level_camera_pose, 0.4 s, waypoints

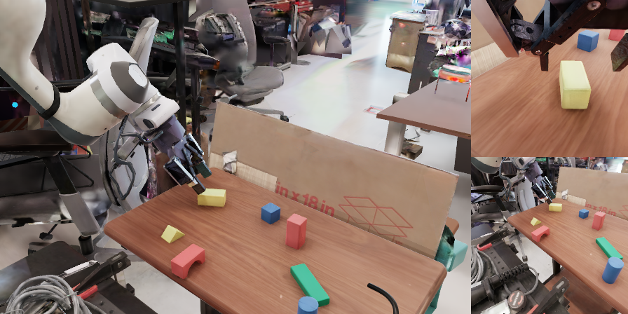R -70 490 825, 56 82 -8, -13 -1 -99, 68. Camera 546, 0 46 89, 100 0 0
R482623456556582492487499401068

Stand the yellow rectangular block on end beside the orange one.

R487631458557582492487499401068
